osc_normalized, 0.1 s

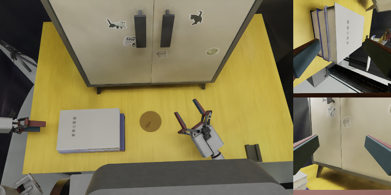R 342 -116 268, 78 51 36, 56 -83 -3, 77. L 314 424 158, 9 -81 -57, -1 -58 82, 75. Camera 50 29 1076, 38 -1 -93, -3 -100 0

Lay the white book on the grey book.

done
